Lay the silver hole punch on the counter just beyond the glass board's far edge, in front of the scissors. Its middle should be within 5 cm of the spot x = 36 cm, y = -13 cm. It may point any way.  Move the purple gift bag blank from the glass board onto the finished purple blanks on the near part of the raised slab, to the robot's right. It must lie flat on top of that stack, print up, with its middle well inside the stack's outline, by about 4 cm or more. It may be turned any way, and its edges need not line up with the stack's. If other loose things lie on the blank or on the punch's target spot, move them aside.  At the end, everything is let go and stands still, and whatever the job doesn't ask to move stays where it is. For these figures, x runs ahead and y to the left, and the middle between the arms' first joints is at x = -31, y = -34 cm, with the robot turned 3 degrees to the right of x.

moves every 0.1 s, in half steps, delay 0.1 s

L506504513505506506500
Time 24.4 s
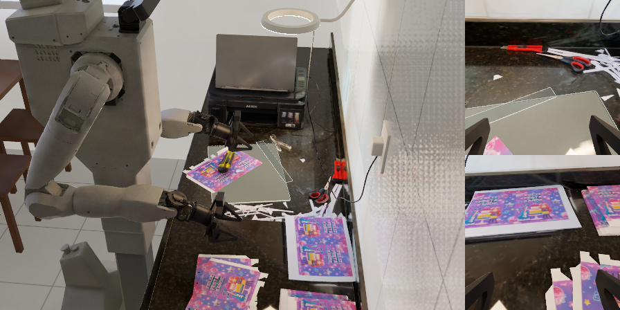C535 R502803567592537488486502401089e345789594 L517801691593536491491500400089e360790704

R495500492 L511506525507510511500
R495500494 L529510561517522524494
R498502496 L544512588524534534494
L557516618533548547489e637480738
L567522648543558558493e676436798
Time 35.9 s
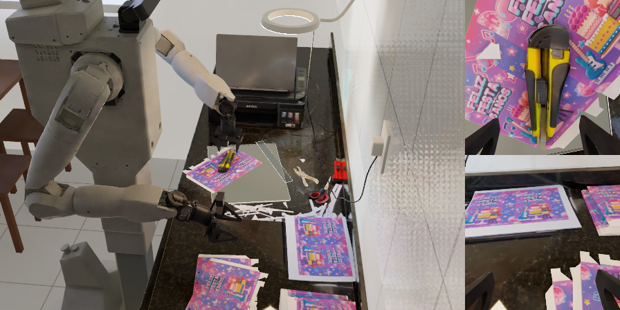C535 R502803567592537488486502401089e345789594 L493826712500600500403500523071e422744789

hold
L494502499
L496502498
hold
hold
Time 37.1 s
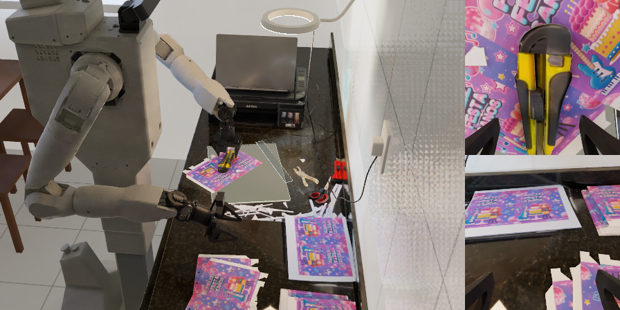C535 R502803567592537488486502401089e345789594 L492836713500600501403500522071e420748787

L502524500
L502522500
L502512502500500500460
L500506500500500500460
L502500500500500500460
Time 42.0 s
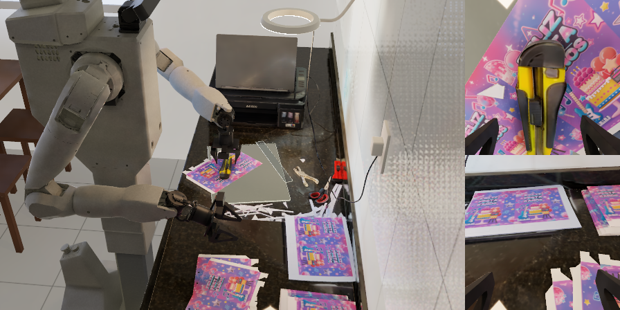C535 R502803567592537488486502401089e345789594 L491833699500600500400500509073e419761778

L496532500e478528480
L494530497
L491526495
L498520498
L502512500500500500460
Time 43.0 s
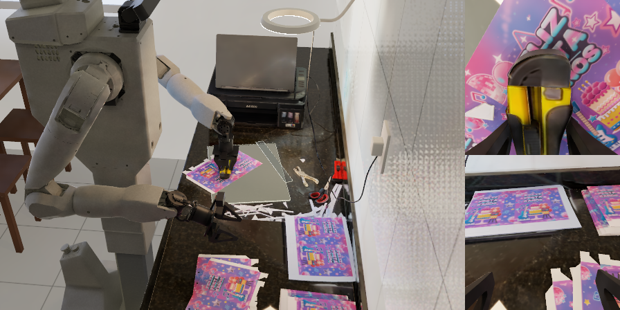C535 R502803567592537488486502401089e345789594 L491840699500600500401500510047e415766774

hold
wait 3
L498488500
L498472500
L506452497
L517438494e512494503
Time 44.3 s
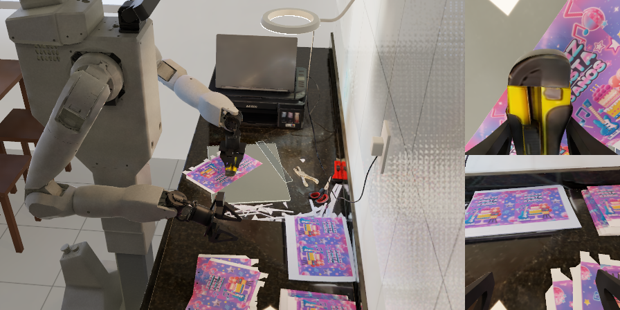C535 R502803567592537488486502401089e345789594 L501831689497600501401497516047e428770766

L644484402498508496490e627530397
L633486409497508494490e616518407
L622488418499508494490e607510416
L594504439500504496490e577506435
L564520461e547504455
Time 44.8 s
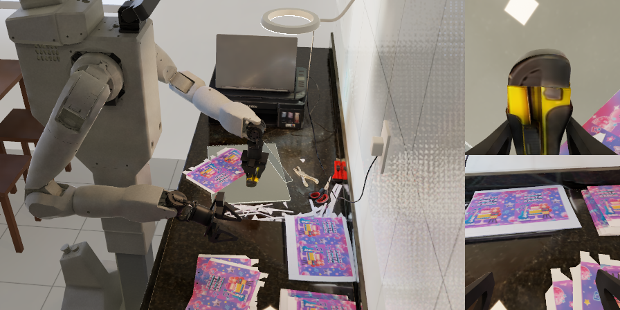C535 R502803567592537488486502401089e345789594 L522833673498600501402498521047e445775752

L532528484
L506534499
L504528502
L504522500
L506508497e504496502
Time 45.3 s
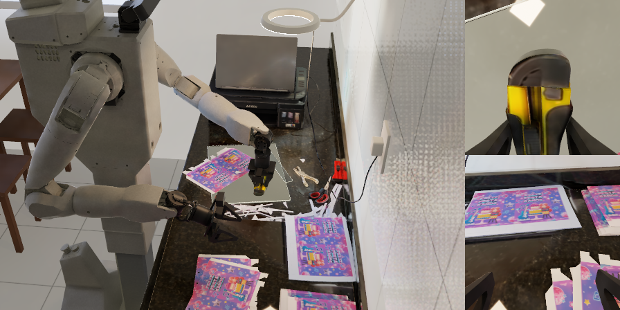C535 R502803567592537488486502401089e345789594 L526840672499600501402499521047e449776746

L506500497e507494505
hold
L504498504
L504498502
L504498502
L504498502
hold
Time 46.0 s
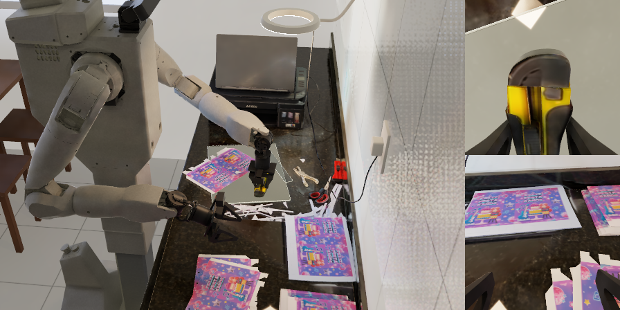C535 R502803567592537488486502401089e345789594 L526840670499600500402499522047e450776746

hold
L502500502500500498519
L502500502500500498519
L500500500500500500517
hold
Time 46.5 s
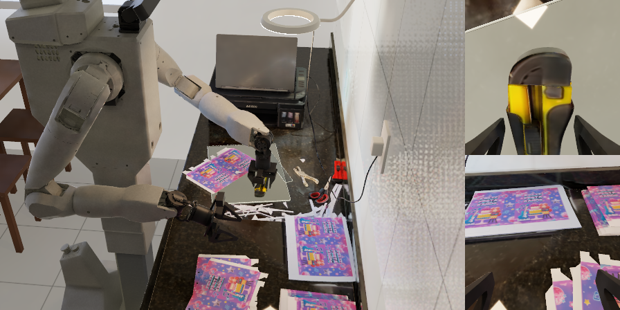C535 R502803567592537488486502401089e345789594 L527840671500600500402500521064e450776746

hold
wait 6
L500486500
L500472502
L500446504
L503426506
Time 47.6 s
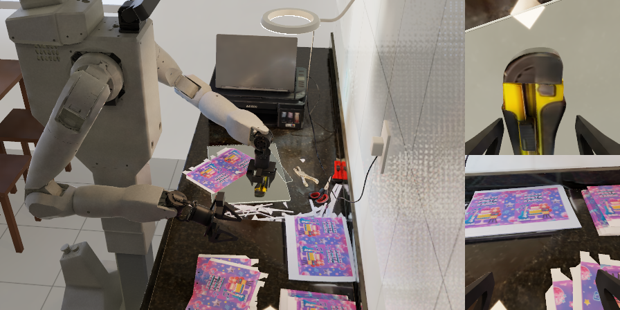C535 R502803567592537488486502401089e345789594 L525837671498600500402498521064e450774748

L499436512500516496500
L494458519500530496500e517456546
L477480531500552500492e511448559
L469490544502568500492
L475486551502574496488
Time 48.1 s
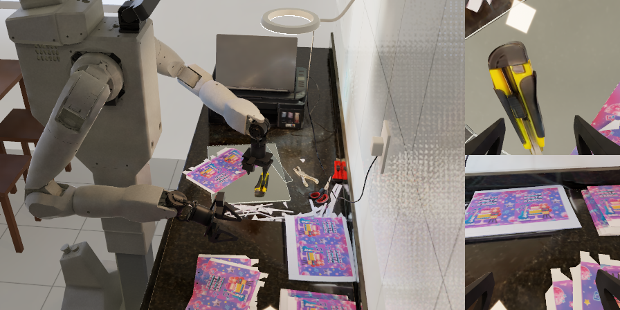C535 R502803567592537488486502401089e345789594 L520828675498600500415498553056e452766758

L467490550502576496493
L461494547500578498490
L459496549500578500494
L465494550502576500490e486444556
L469494548502576498493
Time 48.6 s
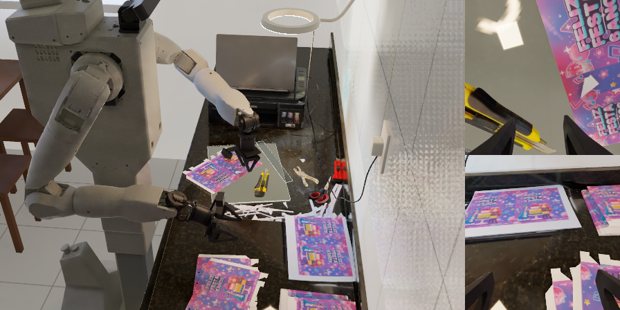C535 R502803567592537488486502401089e345789594 L509827685498600500469499595040e448755771

L478494539500568496491
L481496530500560498495
L479510528502542500500
L475522529500528500500
L480526520500520500500
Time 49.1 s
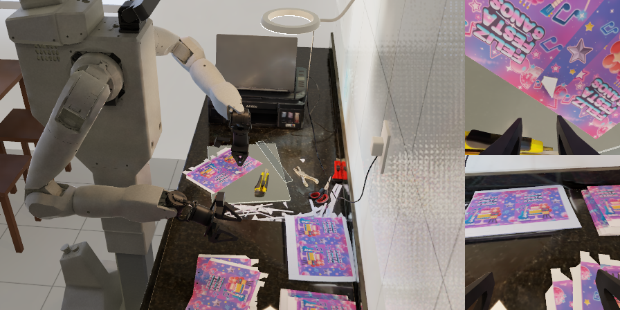C535 R502803567592537488486502401089e345789594 L505828693500600500514500599031e445747779

L482528516500516502500
L493516509500508500500
L498506502e504492504
Le508492501
L504498502
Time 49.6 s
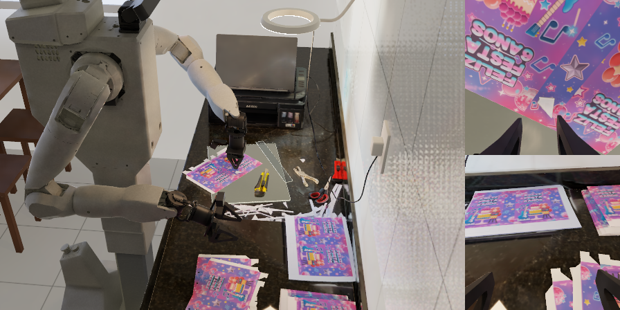C535 R502803567592537488486502401089e345789594 L500833694498600500522500597031e443747780

L510494501
L506496501
hold
hold
hold
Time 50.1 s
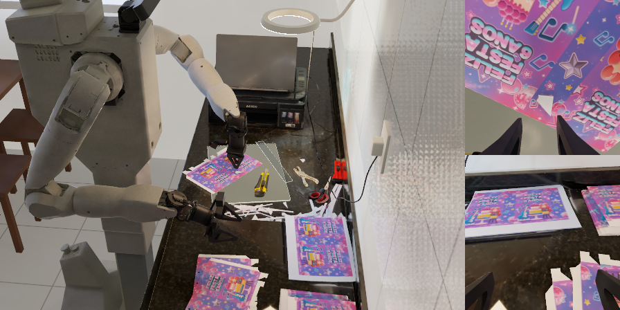C535 R502803567592537488486502401089e345789594 L502832694499600500522500598031e444746780

hold
L500510502500504500500
L503520506502508500500
L501528508502510500500
L498530504500510502500
L498528498500506502500e514496496
L494528499e516492496
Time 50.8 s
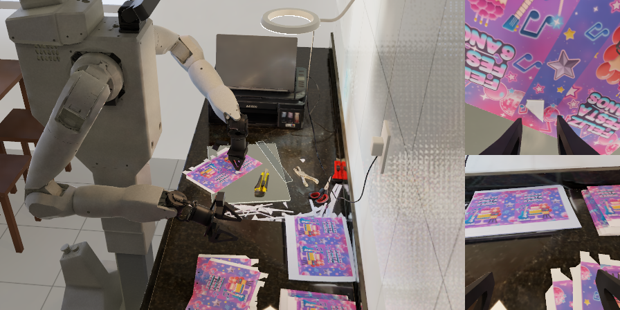C535 R502803567592537488486502401089e345789594 L502838696499600501528499596031e444746780

L504516498
L518504498
L508506497500500498469
L498504496498500500469
L498502496498500500483
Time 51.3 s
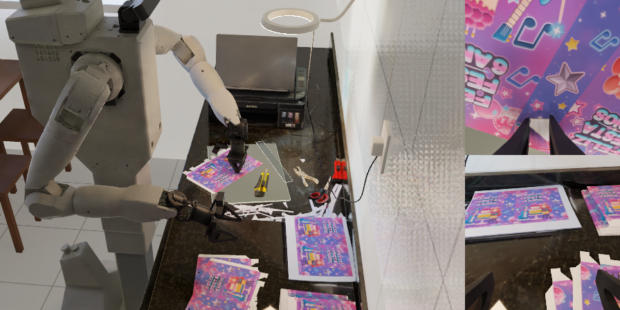C535 R502803567592537488486502401089e345789594 L503841696500600501528499596017e446746779

L498502496500500500483
L498502498500500502483
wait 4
L500486498
L500472498
L504464514500498500490
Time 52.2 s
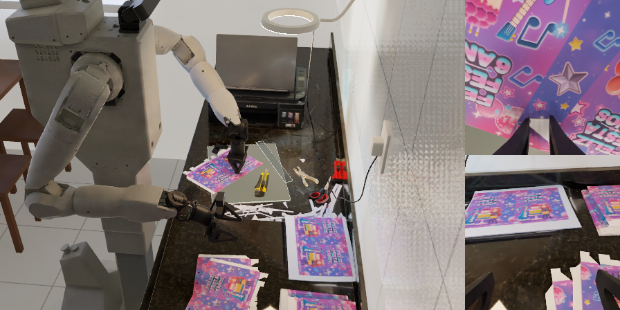C535 R502803567592537488486502401089e345789594 L502840695499600501527500596017e446745780

L511458523500494498490
L530470569502476498490e492450533
L539484598502458498490e484446538
L551492631504446498490
L556494645504444498490
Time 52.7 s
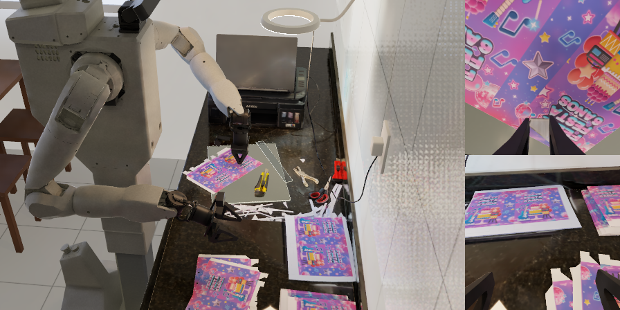C535 R502803567592537488486502401089e345789594 L508833710500600499503501600017e443737785

L545500632502448500490
L535502615502454502490
L523510582502468500490
L516516553500480500490
L504524522500490500490
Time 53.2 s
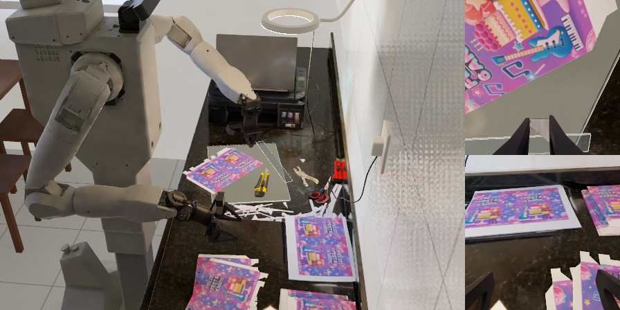C535 R502803567592537488486502401089e345789594 L517834735500600501469499595017e439730790

L501532508
L498532496
L496530496
L498516498
L500506502
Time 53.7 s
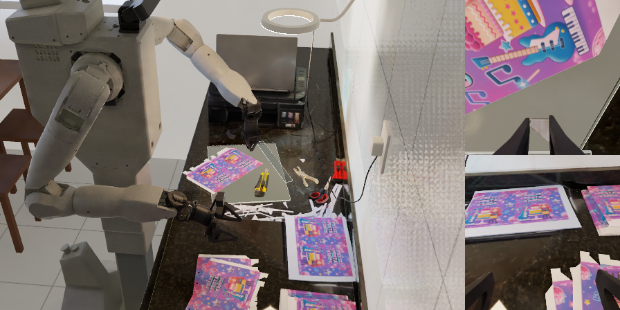C535 R502803567592537488486502401089e345789594 L517841736500600501468499595017e439732789

hold
hold
L500500500500500500518
L500500500500500500518
L500500500500500500516
hold
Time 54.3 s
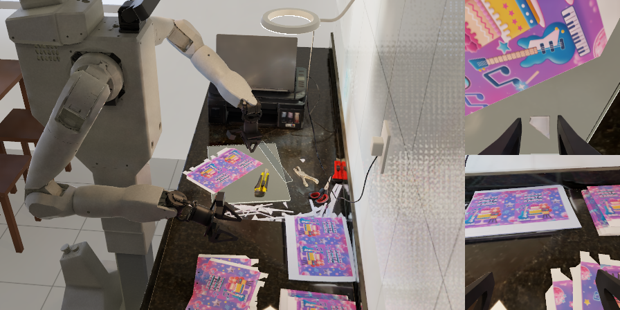C535 R502803567592537488486502401089e345789594 L517841736500600501468499595033e439732789

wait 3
L500486500
L500472500
L506444503500500500507
L515422508500500500507
L549416523500500498521
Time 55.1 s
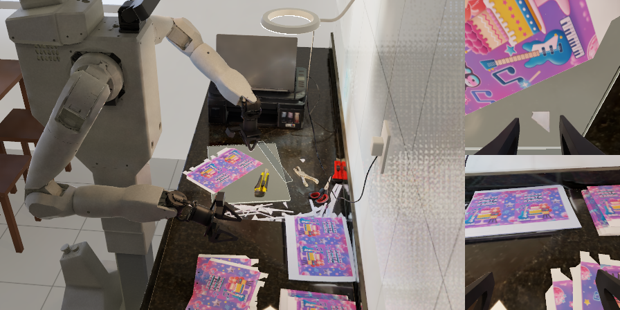C535 R502803567592537488486502401089e345789594 L517833736499600500467499594039e439730790

L574422534500502498518
L596432548500500498529
L608434548500500498520
L597444538500500498523
L581452527500500498513
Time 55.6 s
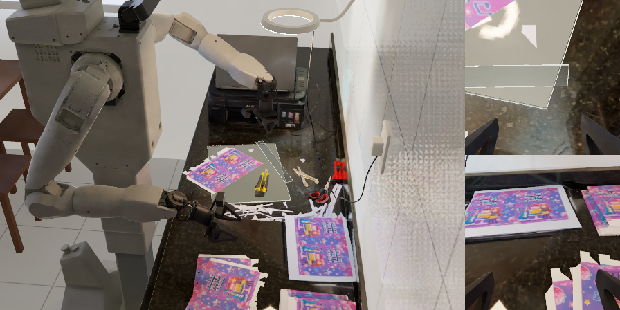C535 R502803567592537488486502401089e345789594 L538817747500600501467499594079e444727790

L554468516500500500511
L533482506500500500505
L514492500
L504496500
hold
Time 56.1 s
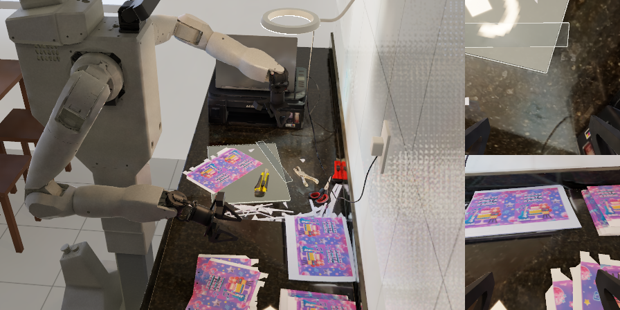C535 R502803567592537488486502401089e345789593 L545813749500600501467499594088e448727787

hold
R499500506496494500500
R499500510492486501500
R500500516482472502500
R500500516484476502500
R500500518482470504500
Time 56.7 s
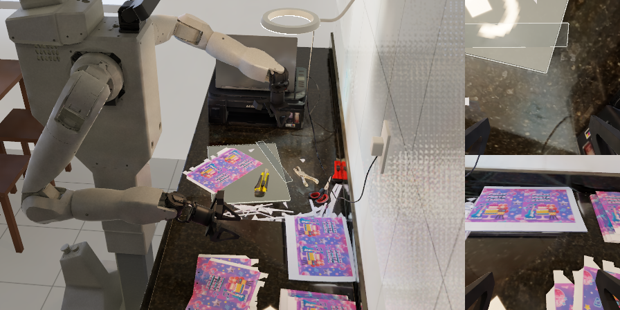C535 R502803569593537497499494400089e344789585 L545812749500600501467499594088e448727787

R500502514486476504500
R500502522480470502492
R500500518480470502492
R501500528478462502495
R502498518478466502500
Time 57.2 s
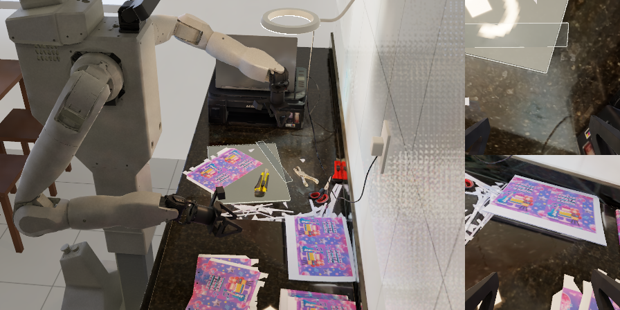C535 R502803575590540515524481405081e344786566 L545812749500600501467499594088e448727787

R504496522476464501495
R504496518478468500495
R505498524478462502500
R504500518480466502500
R507496523476462501495
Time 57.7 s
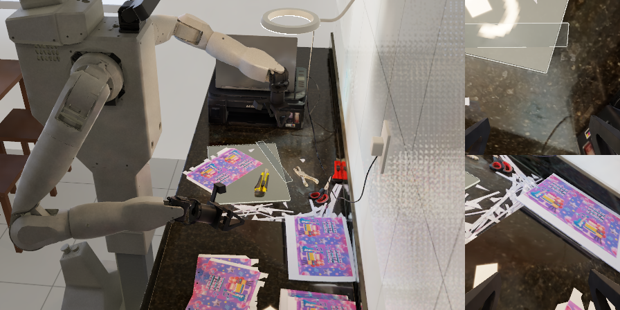C535 R501804582581547535552467422076e350781545 L545812749500600501467499594088e448727787

R506496517478468500495
R503498528476460503500
R504498516478468500500
R507496525474460501500
R506496519480470500500
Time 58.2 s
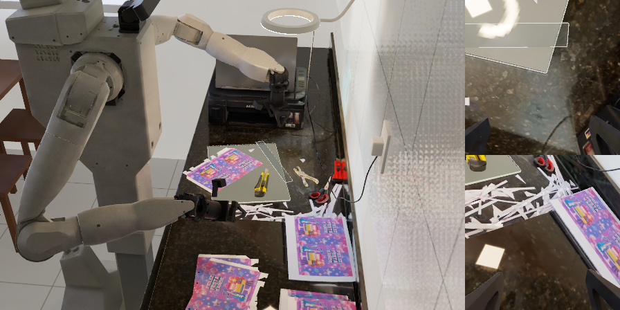C535 R501804588568556548573455448071e361775528 L545812749500600501467499594088e448727787

R509494527480464500500
R511492513480470498500
R507498525478464500491
R510494521480470498491
R513492523480468498495
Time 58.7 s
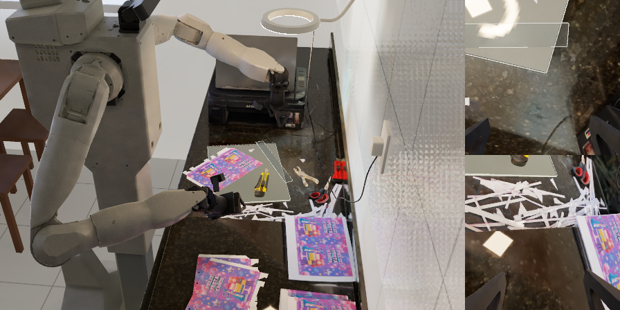C535 R501805596551566555585451480062e375771518 L545812749500600501467499594088e448727787

R511494523480468500500
R510498539479462496496
R516494536485466490500
R513494549485462490500
R511498541485468492500
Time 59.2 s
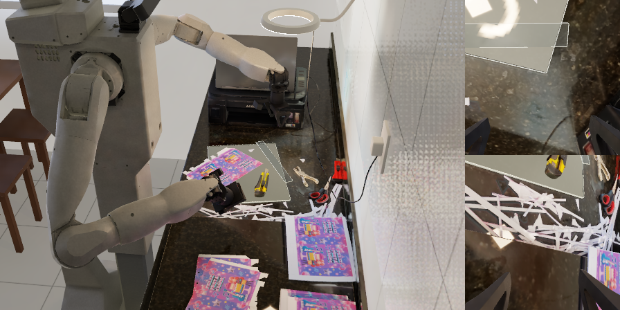C535 R501806605535574557584448514059e390771516 L545812749500600501467499594088e448727787

R510500557485462490495
R512494551489466489495
R513496561485460490500
R512498551487468491500
R514498569485460490495
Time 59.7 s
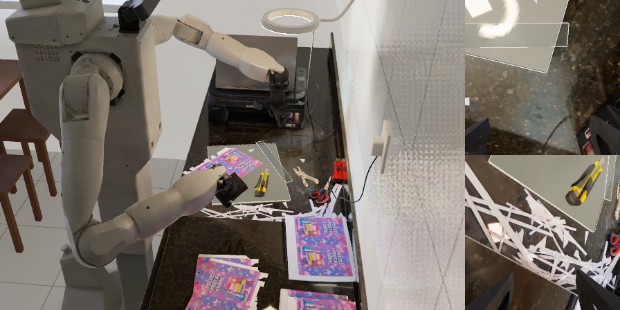C535 R500808618521580556572448547054e404774520 L545812749500600501467499594088e448727787

R510498557489466491495
R514500571485458488500
R512498555487468489500
R512500571483460490500
R510494557491470491500
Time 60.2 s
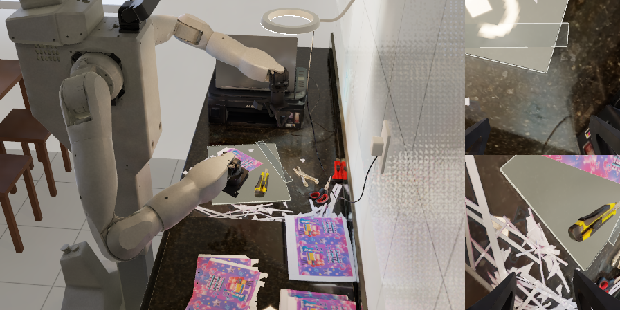C535 R501810632509586550548452573049e419777529 L545812749500600501467499594088e448727787

R513498577485458490500
R512498553489470491500
R510506571483456490492
R512494555489468491492
R513500577483456488495
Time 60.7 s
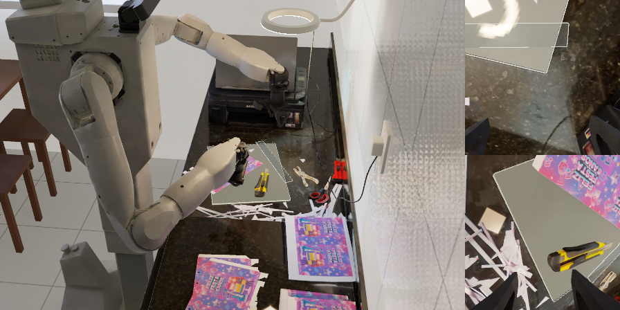C535 R500813647499592540518461590041e434779542 L545812749500600501467499594088e448727787

R515500599478442484495
R511510619470428483495
R513500633474424483493e639450613
R514502627472422481500e643430613
R519518613470424481500e633424612
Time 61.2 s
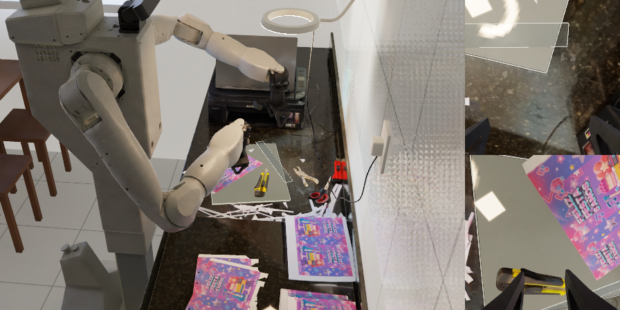C535 R500815669494597522471477593033e454774561 L545812749500600501467499594088e448727787

R522530606468428481500e620424620
R517544597472434483500e615410610
R512550587478442486500e614392602
R516544555483456488500e595398576
R522534532485468488500e575412560
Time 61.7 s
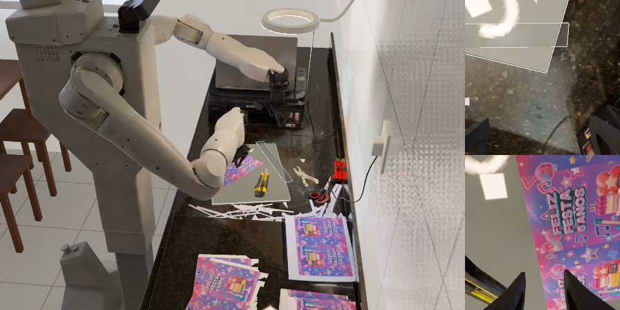C535 R499825686496600505435493576033e473761577 L545812749500600501467499594088e448727787

R528518513489482489500e549440539
R523498508495492494500
R513490509
hold
hold
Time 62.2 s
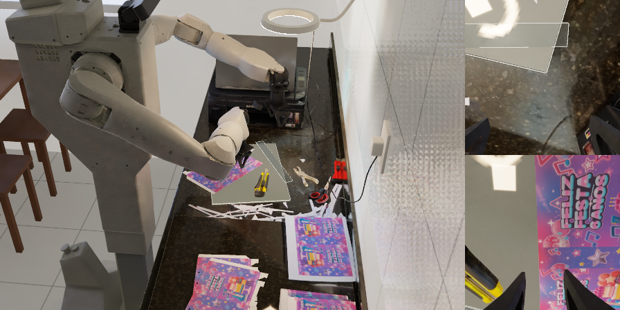C535 R503827687500600500429500571033e480752583 L545812749500600501467499594088e448727787

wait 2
R500512496
R500524496
R497544492
R493556491
R493550491
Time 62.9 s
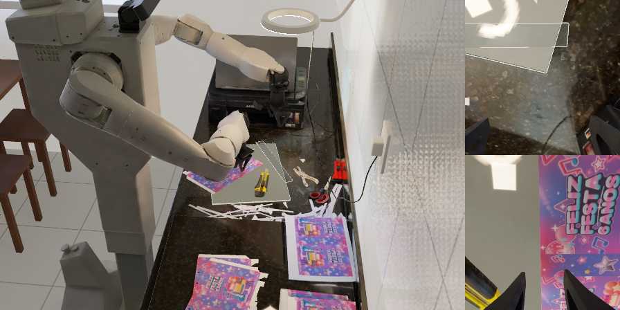C535 R504834686501600500429500570033e479754583 L545812749500600501467499594088e448727787

R493540495
R498526500
R498522502
R498512504500500500467
R496506502500500500467
